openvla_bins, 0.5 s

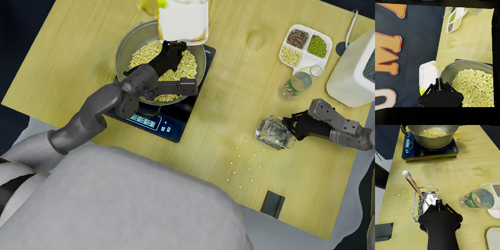R 297 -12 792, -66 -22 72, 45 -88 14, 2. L -11 -223 732, 60 -65 47, 8 63 78, 3. Camera 887, 0 -15 -99

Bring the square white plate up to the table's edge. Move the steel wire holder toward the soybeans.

129 130 137 128 129 129 0 166 151 125 133 125 161 0
